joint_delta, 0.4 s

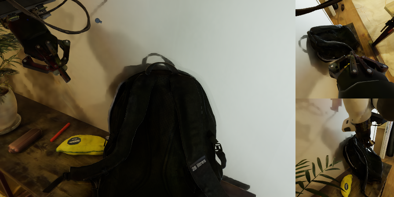R joints 9 21 11 -110 -46 112 -23, 580 53 353, 4 -63 -78, -92 27 -27, 0. Camera 261 -336 546, 79 38 -48, 45 -89 3

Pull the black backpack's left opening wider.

R540647492628398443400500
